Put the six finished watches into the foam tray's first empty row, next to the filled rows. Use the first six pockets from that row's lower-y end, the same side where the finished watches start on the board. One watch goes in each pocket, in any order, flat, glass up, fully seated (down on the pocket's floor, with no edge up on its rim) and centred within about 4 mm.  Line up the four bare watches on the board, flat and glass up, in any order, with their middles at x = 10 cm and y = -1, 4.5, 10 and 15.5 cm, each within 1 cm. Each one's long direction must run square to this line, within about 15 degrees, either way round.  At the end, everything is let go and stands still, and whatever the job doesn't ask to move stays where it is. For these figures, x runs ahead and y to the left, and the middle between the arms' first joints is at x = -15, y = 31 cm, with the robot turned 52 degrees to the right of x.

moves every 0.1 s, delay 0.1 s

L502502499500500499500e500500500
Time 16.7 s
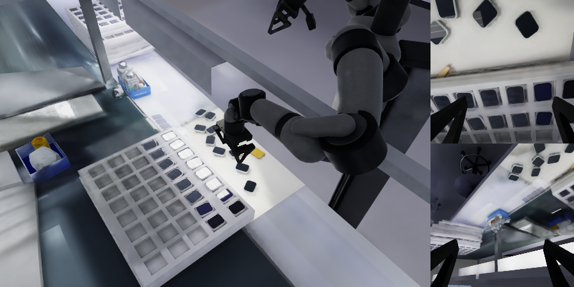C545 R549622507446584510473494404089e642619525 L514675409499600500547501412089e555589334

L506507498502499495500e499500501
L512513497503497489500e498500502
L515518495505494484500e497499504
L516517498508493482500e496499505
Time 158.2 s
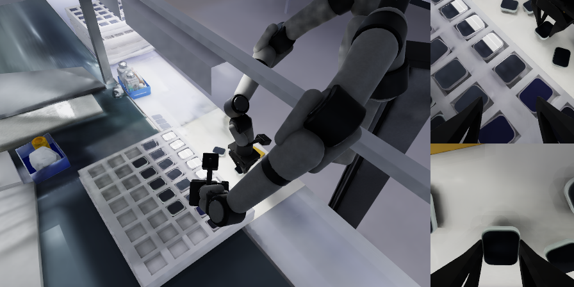C545 R525715425499600500558501419036e555622488 L498686383506570571600500492056e549585345

R500504500
R500503499
hold
hold
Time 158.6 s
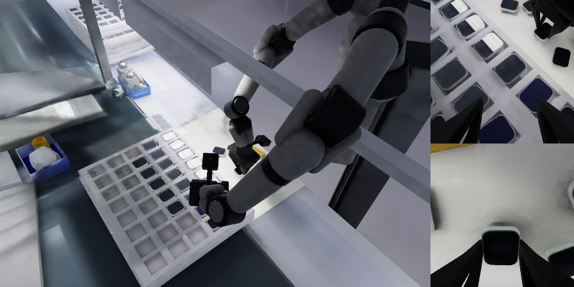C545 R525717425499600500558501419036e555623488 L498686383506570571600500492056e549585345

hold
R501500501500500500514
R500500500500500500508
hold
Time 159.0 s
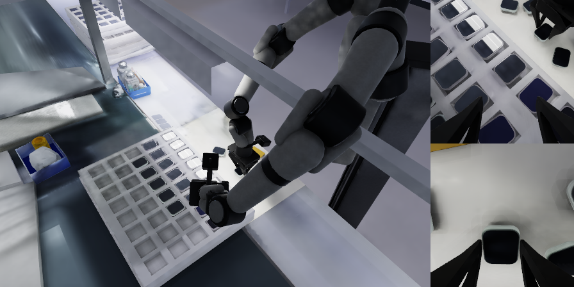C545 R525717425499600500558500419042e555623488 L498686383506570571600500492056e549585345

hold
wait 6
R500497501500500500506
R500493501500500500506
R500488500
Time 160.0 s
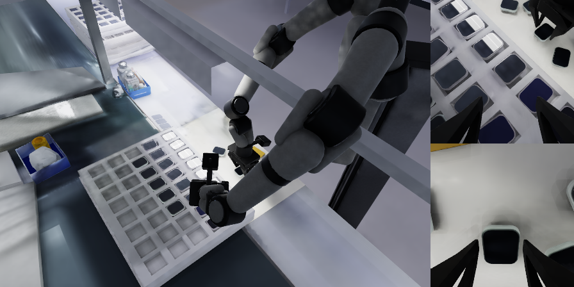C545 R525716424499600500558500419047e555622488 L498686383506570571600500492056e549585345

R500484500
R498484507500501500500
R497485512500503500500
R494490525501505501500
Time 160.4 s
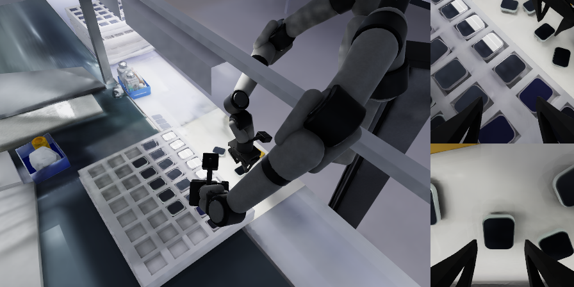C545 R525711425500600499558499418049e555619490 L498686383506570571600500492056e549585345

R492494532501505501500
R493497524501504500500
R495499519500503500500
R495500517500503500500
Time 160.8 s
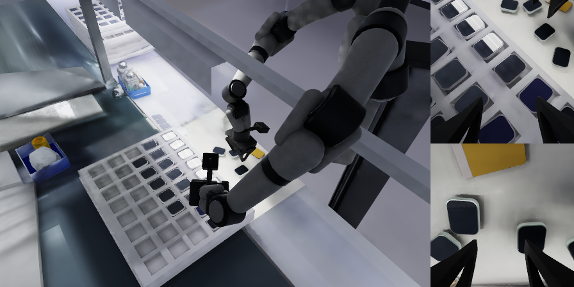C545 R523709435500600500552500415049e557616497 L498686383506570571600500492056e549585345

R495500520500503501500
R495500519501503501500
R497499513
R497500508500501500500
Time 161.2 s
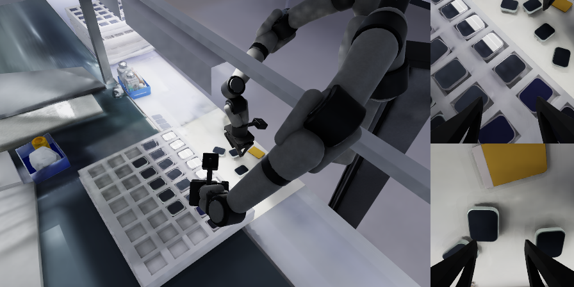C545 R521709442500600500549500413049e559615500 L498686383506570571600500492056e549585345

R497501506499501500500
R498503507
R499504508501502500500
R500505507
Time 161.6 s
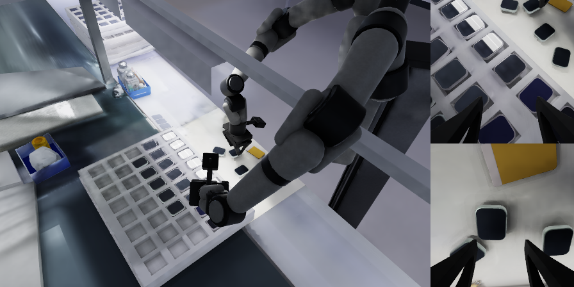C545 R520710443499600499548500412049e559615501 L498686383506570571600500492056e549585345

R499504507
R499504508500502500500
R499503506
R500502503
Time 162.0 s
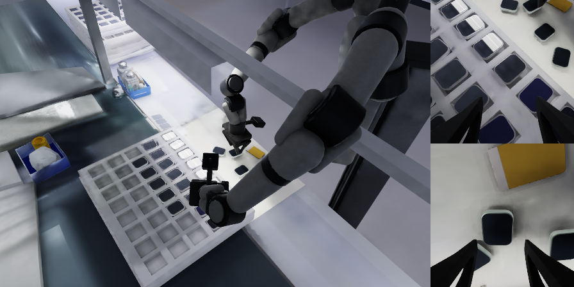C545 R520711445499600500547500412049e560615501 L498686383506570571600500492056e549585345

hold
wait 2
R500503501
R500505501
R501506502
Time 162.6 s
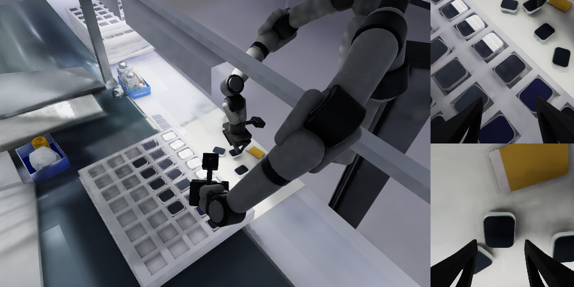C545 R520712446499600500546500411049e560616502 L498686383506570571600500492056e549585345

R501507502
R501506501
R501506501
R501506500
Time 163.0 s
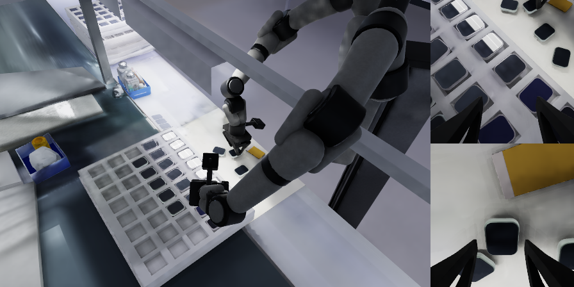C545 R520714447499600500546500411049e560617502 L498686383506570571600500492056e549585345

R500507500
R500507499
R501506498
R501503499
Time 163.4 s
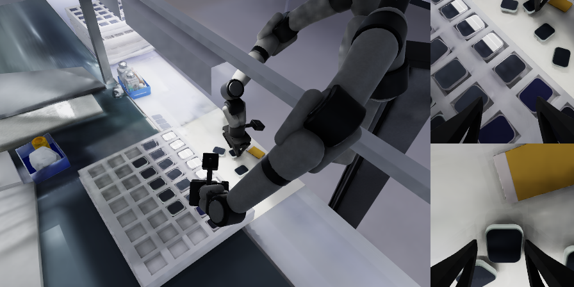C545 R520716447500600500546500411049e560619501 L498686383506570571600500492056e549585345

hold
hold
hold
R500500500500499500480
R500500500500499500480
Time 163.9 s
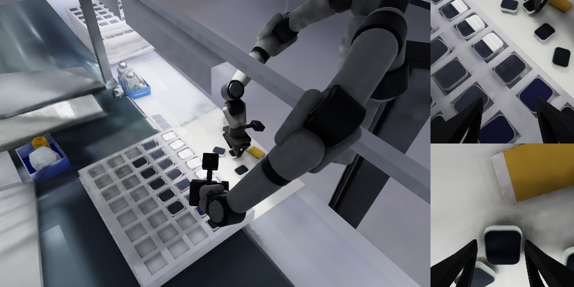C545 R520717447500600500546500411044e560619501 L498686383506570571600500492056e549585345

R500500500500500500489
R500500500500500500494
R500500500500500500494
R500500500500500500494
R500500500500500500504
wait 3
R500497500
R500494500
R500488500
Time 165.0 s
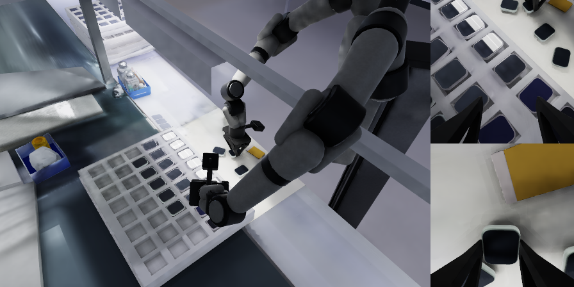C545 R520717447499600500546500411036e560619501 L498686383506570571600500492056e549585345

R500482499
R498482497501498500500
R497484495501496500500
R495489485500494501500
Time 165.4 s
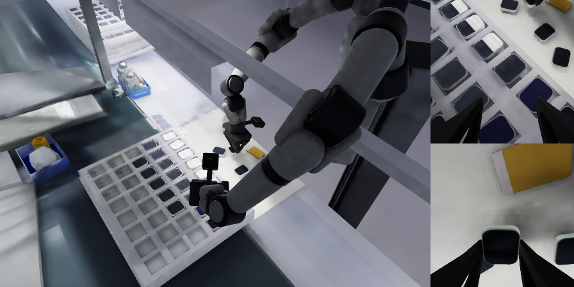C545 R520711447500600500547500412036e560616501 L498686383506570571600500492056e549585345

R494493477499493501500
R494495476499494500500
R496498488500497500500
R497503492500497500500
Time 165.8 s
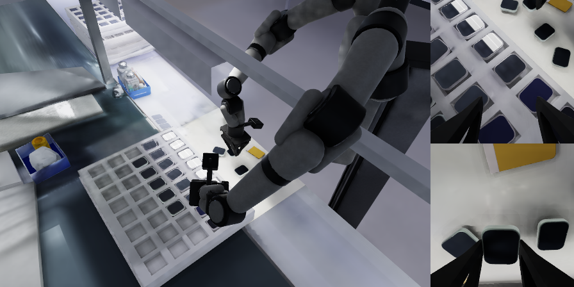C545 R518709439499600500554500416036e557616497 L498686383506570571600500492056e549585345

R498507493500497500500
R499507491499497500500
R500504491499497500500
R499503494
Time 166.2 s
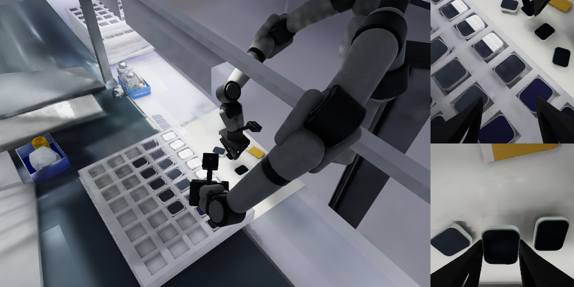C545 R517711437499600500557501418036e556617494 L498686383506570571600500492056e549585345

R499504497
R500505498
R501506499
R501506499
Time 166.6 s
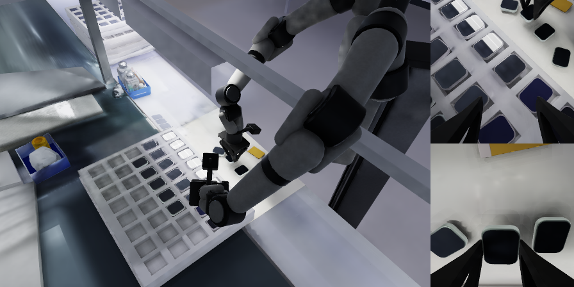C545 R517713436499600500558501418036e555619492 L498686383506570571600500492056e549585345

R500504499
hold
hold
hold
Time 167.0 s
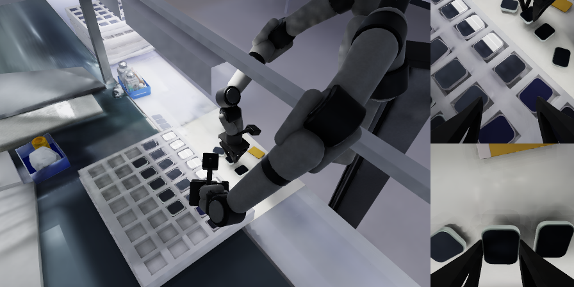C545 R517714436499600500558501418036e555620492 L498686383506570571600500492056e549585345

hold
R500501499
R500502499
R500503500
R500504500
R500504500
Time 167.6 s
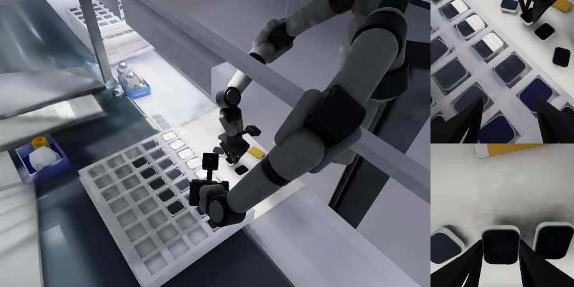C545 R517715436499600500558501418036e556620492 L498686383506570571600500492056e549585345

R501504500
R501503500
R500501500
hold
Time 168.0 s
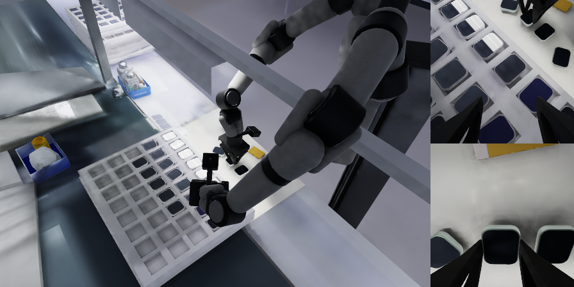C545 R517716436499600500558501418036e556621491 L498686383506570571600500492056e549585345

hold
R500500500500499500514
R499500500500500500508
hold
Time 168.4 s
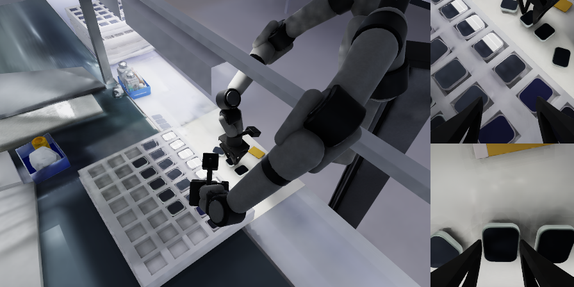C545 R517716436499600500558500419042e556621491 L498686383506570571600500492056e549585345

hold
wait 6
R500497500500500500506
R500494500500500500506
R501488499
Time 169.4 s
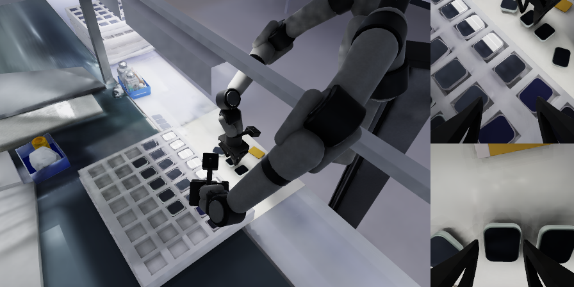C545 R517716436499600500558501418047e555621491 L498686383506570571600500492056e549585345

R500483498
R499486501500503500500
R498490503500507500500
R496493505500512500500
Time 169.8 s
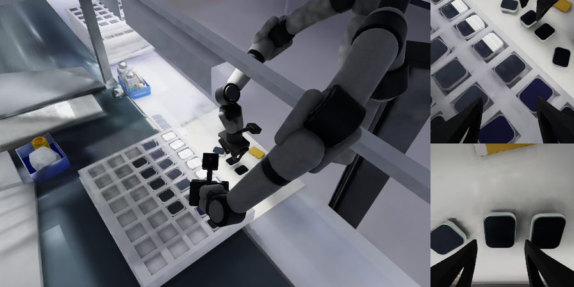C545 R517711436499600500555501417049e555618493 L498686383506570571600500492056e549585345

R493493507499515500500
R491494510500517501500
R491496512500519500500
R491497511499520500500
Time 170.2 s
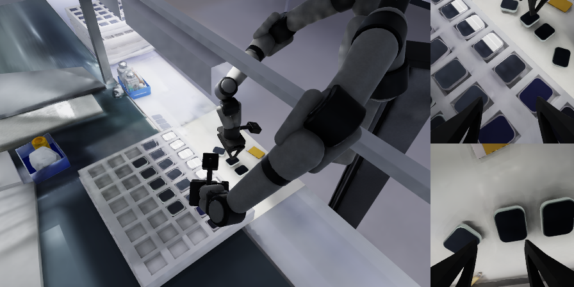C545 R514709439499600500535501407049e557616496 L498686383506570571600500492056e549585345

R490498511500520500500
R492499511500519500500
R491499510499519500500
R492501511499520500500
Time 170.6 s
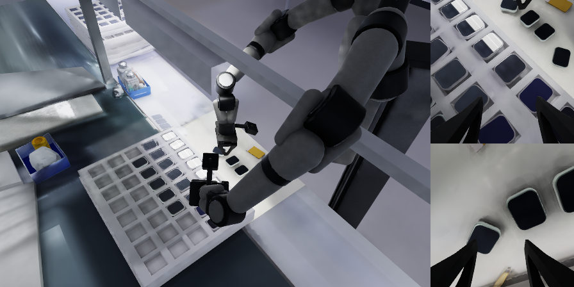C545 R509708443499600501508501400049e558616500 L498686383506570571600500492056e549585345

R494503510500518500500
R498502505500511499500
R498502502499509499500
R497502502499510500500
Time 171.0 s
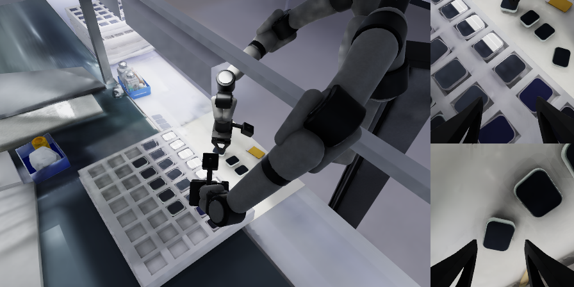C545 R507709447499600502488501401049e560617502 L498686383506570571600500492056e549585345

R497504504499510500500
R499504503499509500500
R500504501499509500500
R501505500499508499500
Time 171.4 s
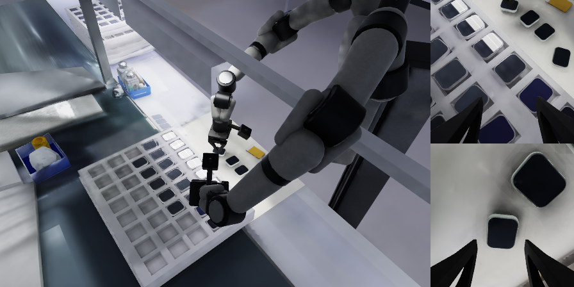C545 R505711449499600501473501404049e561618503 L498686383506570571600500492056e549585345

R501505499499507499500
R500503500500505500500
hold
hold
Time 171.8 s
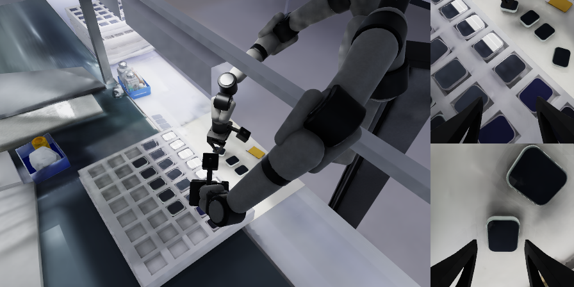C545 R505712449499600501465501406049e562620503 L498686383506570571600500492056e549585345

R502499498
R502499498
hold
hold
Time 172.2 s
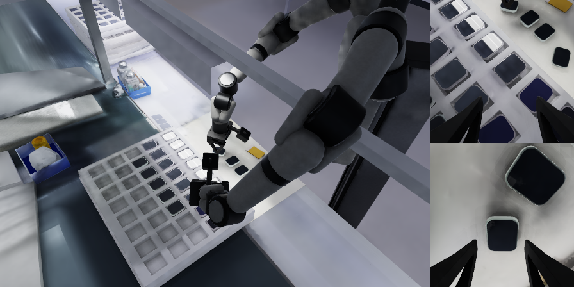C545 R505712449499600501465500406049e562620504 L498686383506570571600500492056e549585345

hold
R500502500
R499505500
R498507499
R497507500500501500500
R497503498
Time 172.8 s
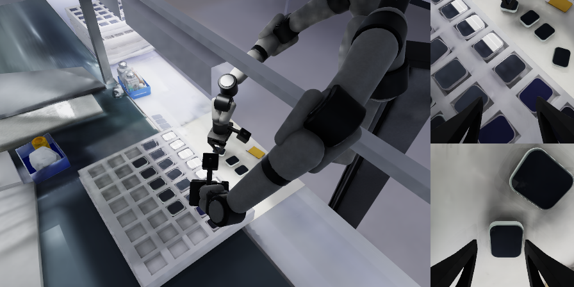C545 R506714449501600501463501407049e562621503 L498686383506570571600500492056e549585345

R497503498
R497505500
R498507500
R498506499
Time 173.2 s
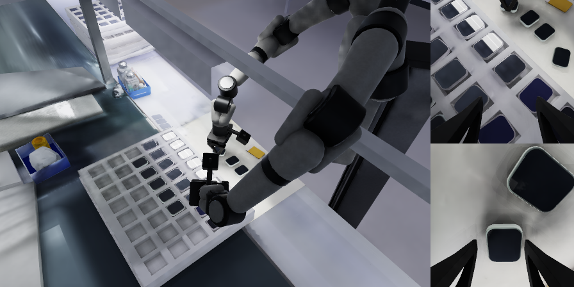C545 R506716449500600501463501407049e562622503 L498686383506570571600500492056e549585345

R498504499
R498502499
R497500500
R497500500
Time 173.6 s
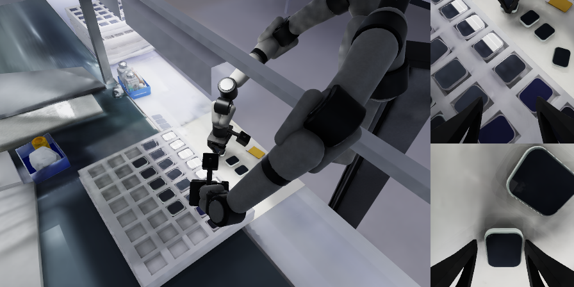C545 R506717449500600501463501407049e562623502 L498686383506570571600500492056e549585345

R497500500
hold
hold
R499500500500500500480
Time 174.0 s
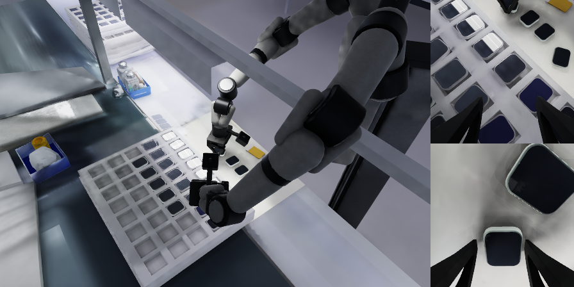C545 R505717449500600501463501407049e562623502 L498686383506570571600500492056e549585345

R500500500500500500480
R500500500500500500489
R500500500500500500494
R500500500500500500494
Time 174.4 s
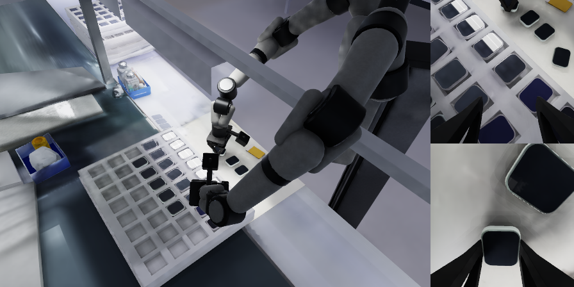C545 R505717449500600501463501407036e562623502 L498686383506570571600500492056e549585345

R500500500500500500494
R500500500500500500504
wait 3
R500497500
R500493500
R501488500
R500482500
R500487502500497500500
R500493502501494500500
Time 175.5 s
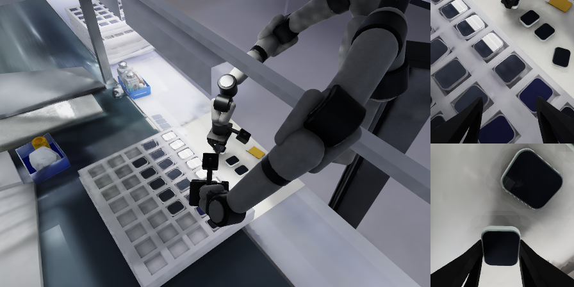C545 R505713448499600500465500406036e562621503 L498686383506570571600500492056e549585345

R501496502501490500500
R500495502500487500500
R499494501500484500500
R499493499500483500500
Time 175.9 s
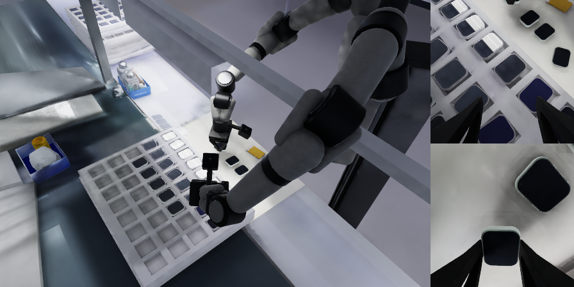C545 R506711449501600500480500402036e561619503 L498686383506570571600500492056e549585345

R499493498500483501500
R500493499500483501500
R502495499501483501500
R503497499501483500500
